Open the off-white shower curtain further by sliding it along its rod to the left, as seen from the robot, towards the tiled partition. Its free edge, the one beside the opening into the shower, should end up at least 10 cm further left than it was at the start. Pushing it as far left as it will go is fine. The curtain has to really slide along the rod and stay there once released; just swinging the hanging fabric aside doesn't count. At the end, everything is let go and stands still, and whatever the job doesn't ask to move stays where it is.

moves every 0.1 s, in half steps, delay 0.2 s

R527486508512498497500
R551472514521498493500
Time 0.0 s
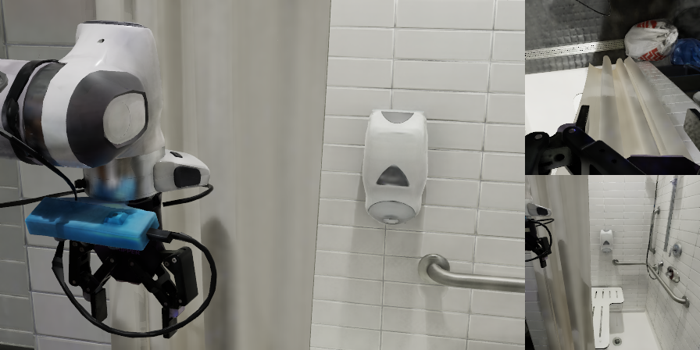C517 R466608445500600498407501537088e420527336

R555470513523496492500
R569460512527496491500
R577454512530494488500
R588450513534494488500
R567462506526494489500
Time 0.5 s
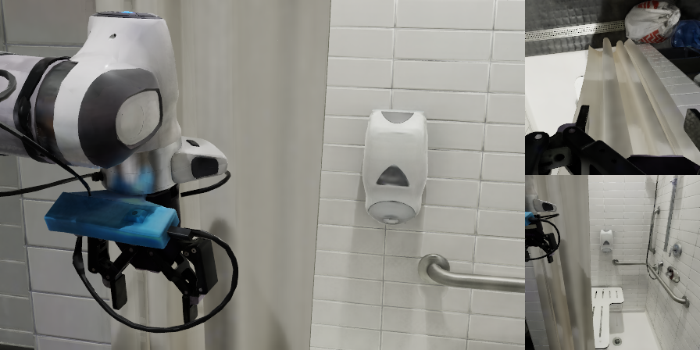C517 R473604449502600509407499537088e421527334

R567462506526494489500
R570460509530494487500
R582454515534494486500
R563466505526494487500
R576458508532494486500
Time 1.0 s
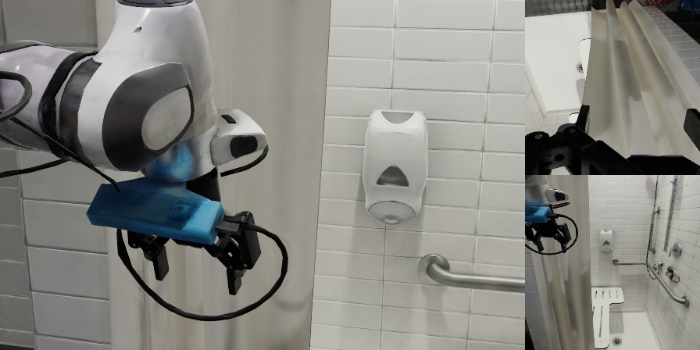C517 R486596453507596527406497535088e421529331

R593446516539492484500
R612434522549492482500
R619428524553490483500
R616422529556490484500
R615420533556488484500
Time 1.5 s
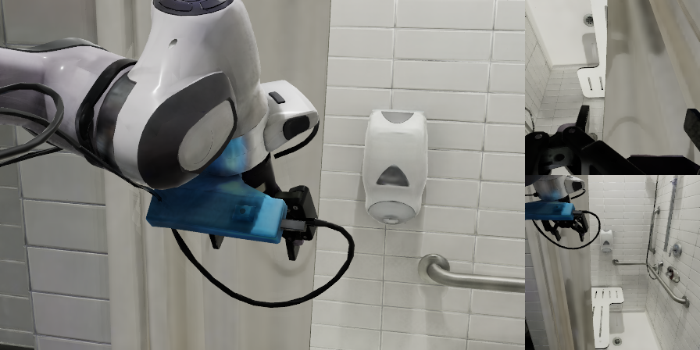C517 R504586457515586548405498532088e424530328

R616416537556488484500
R619414539553488483500
R621414540553490483500
R623412540553490481500
R612418538549492482500
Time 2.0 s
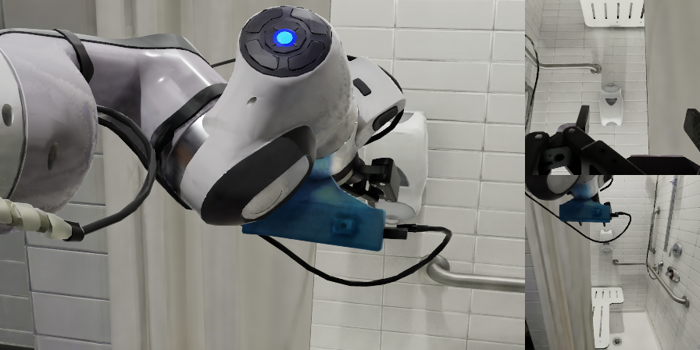C517 R526571462519562576404497527088e438532324

R599422533548490484500
R563444522533492490500
R531464511521494493500
R511478501511496495500
R504484499507498496500
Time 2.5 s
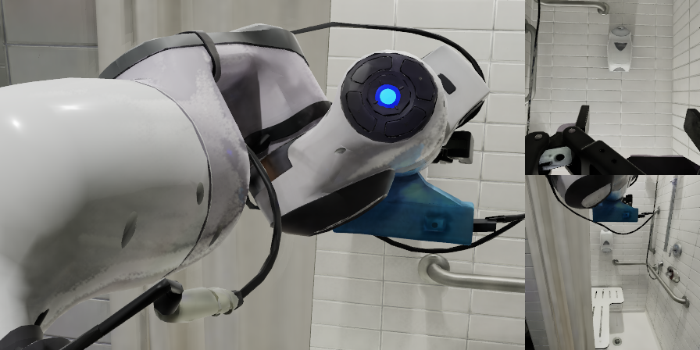C517 R545559468521539590403499523088e458538323

R502488500505498497500
R502490500505498495500
R502492500
R502496500
hold
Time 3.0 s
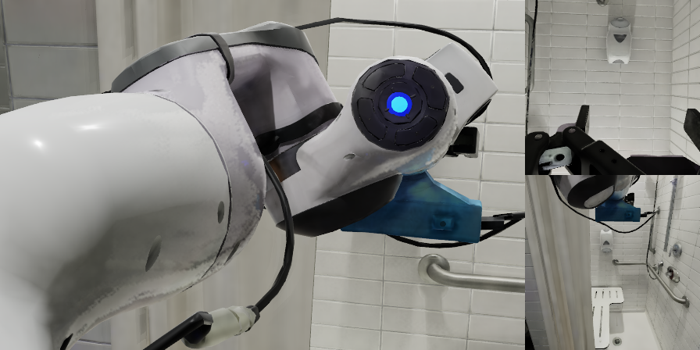C517 R546557468520535591402500522088e460540322

hold
hold
hold
hold
hold
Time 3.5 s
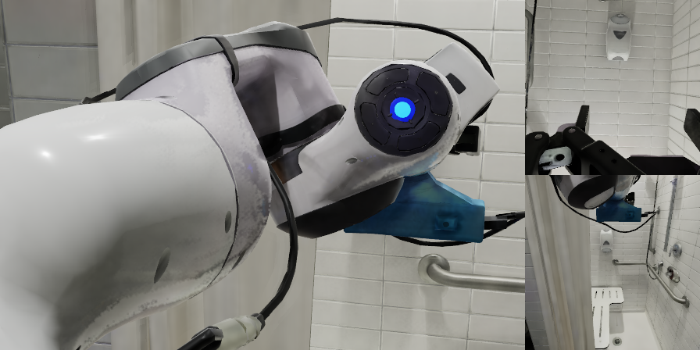C517 R546557468520534592402500521088e462540322

R507502529
R514502558
R519500576
R521500592
R522498598
R522496589496504499500
R505494587495504497500
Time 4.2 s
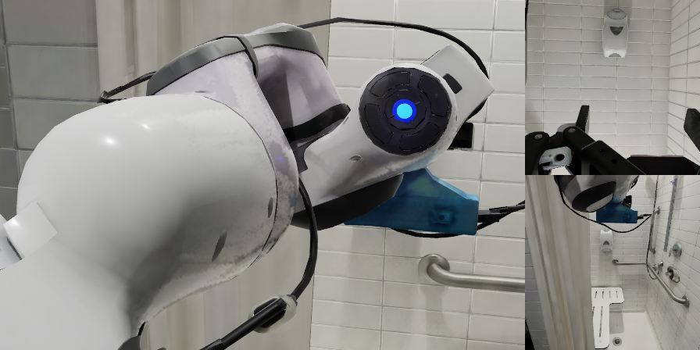C517 R547558478518532593402499520088e468540328

R490494585495504497500
R481492575495504497500
R462494563496506499500
R447494552496506501500
R445496542496506501500
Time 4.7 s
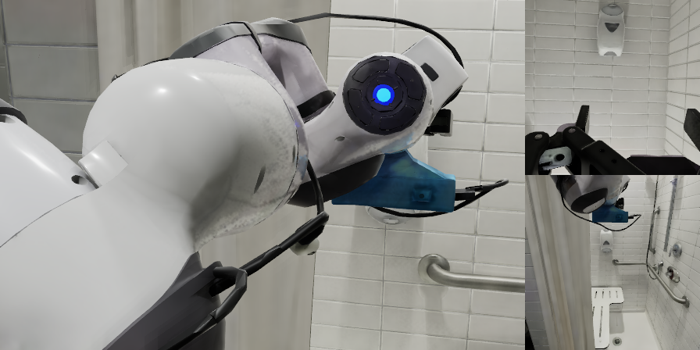C517 R544558494518532593402500519088e473537340

R430498532496506501500
R417502524497506503500
R416506519495506503500
R411510516495506503500
R413512513495506503500
